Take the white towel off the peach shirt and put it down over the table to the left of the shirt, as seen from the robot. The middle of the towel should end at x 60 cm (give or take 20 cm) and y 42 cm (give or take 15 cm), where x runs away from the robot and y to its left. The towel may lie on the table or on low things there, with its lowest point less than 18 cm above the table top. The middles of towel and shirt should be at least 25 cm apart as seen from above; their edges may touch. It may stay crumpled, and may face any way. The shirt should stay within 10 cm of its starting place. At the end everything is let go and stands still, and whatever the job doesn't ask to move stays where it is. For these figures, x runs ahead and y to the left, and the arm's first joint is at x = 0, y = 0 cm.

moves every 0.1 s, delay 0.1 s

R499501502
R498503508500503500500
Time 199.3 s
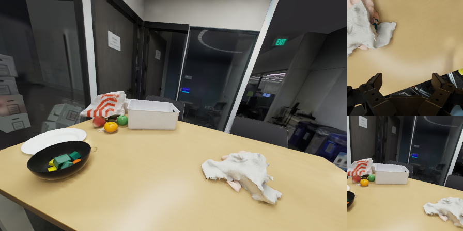C520 R627529297500600502580502441085

R495506518500506500500
R492510528499509500500
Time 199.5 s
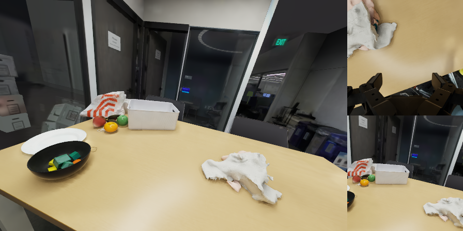C520 R626529298500600503579502439085

R488514536499511501500
R483519542499513501500
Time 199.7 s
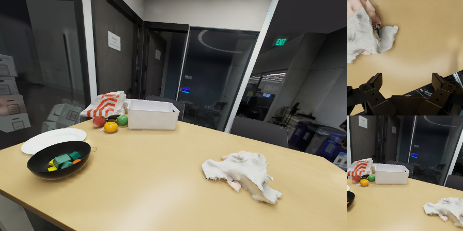C520 R625531304500600502575502434085

R477523547500515501500
R471528550499516500500
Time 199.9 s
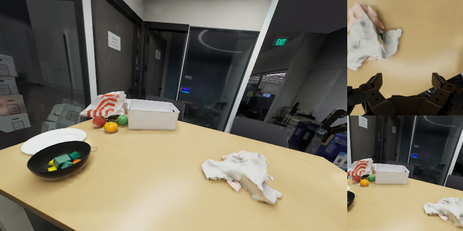C520 R622534311499600502569502428085

R466533551499517500500
R460537551499517500500
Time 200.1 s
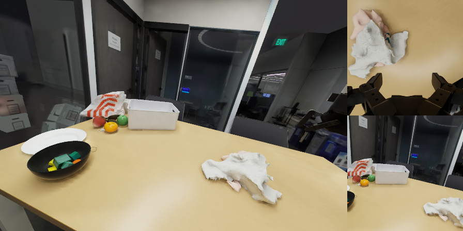C520 R616539321499600502562502421085

R455541548499518500500
R452544545499518500500
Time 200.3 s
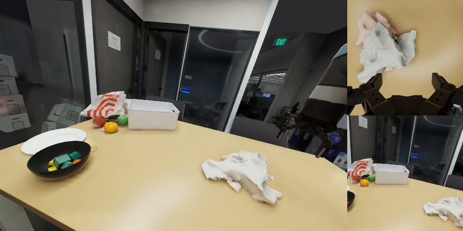C520 R609546330500600502553502415085

R451546539499517500500
R451546534499516500500
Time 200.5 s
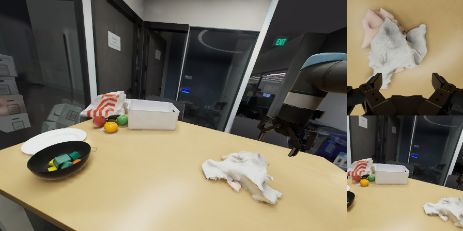C520 R600554338500600501542501409085

R453543527499514500500
R456540522499513500500
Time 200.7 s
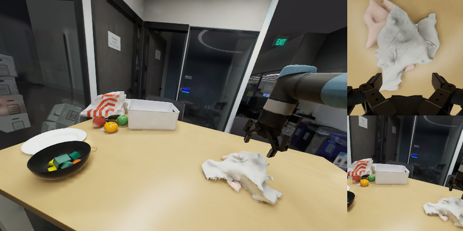C520 R592562344500600501533501406085

R463534516499510500500
R471527511499508500500
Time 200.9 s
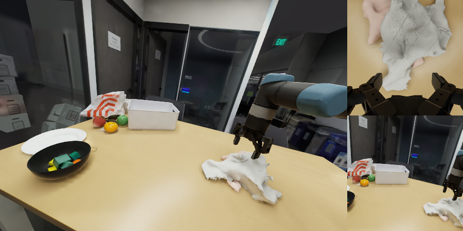C520 R584569348500600501526501403085

R482517505499505500500
R491509501
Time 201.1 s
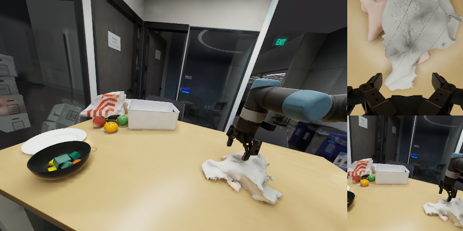C520 R579573350500600500521500402085

R497503500
R499502500
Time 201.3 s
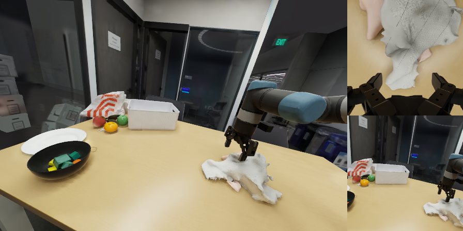C520 R578574350500600500520500402085

R499502499
R499502498
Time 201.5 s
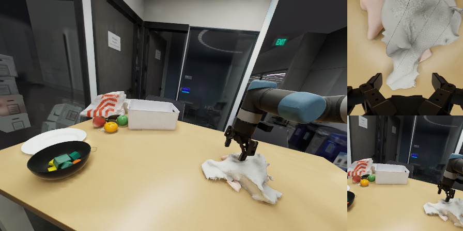C520 R578574350500600500520500402085

R499502498
R499502499
R500502499
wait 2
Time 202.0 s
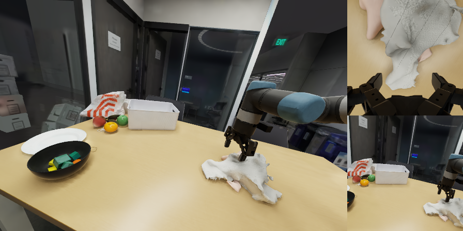C520 R578574350500600500520500402085

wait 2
R499516503
R499552507
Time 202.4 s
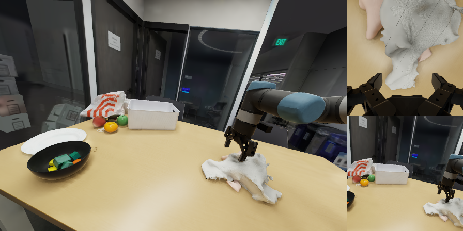C520 R578575350500600500520500402085

R499583508
R499578504500501500500
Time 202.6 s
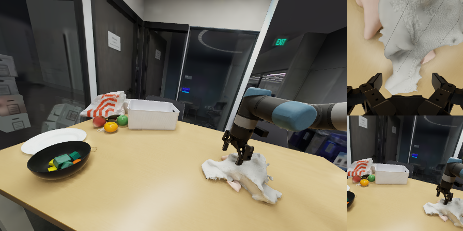C520 R578585351500600500520500402085

R500543501
R500512500
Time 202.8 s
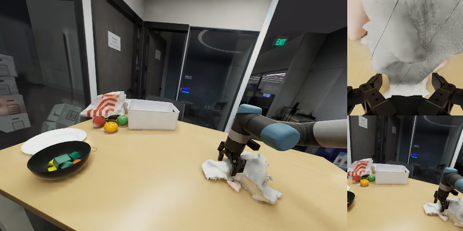C520 R577598352500600500519500402085

hold
hold
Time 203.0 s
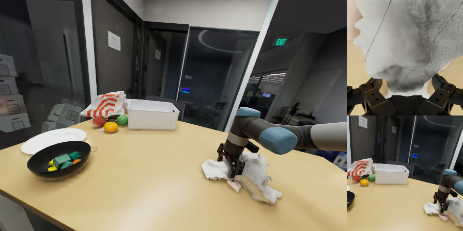C520 R577600352500600500519500402085

hold
R500500500500500500460
R500500500500500500460
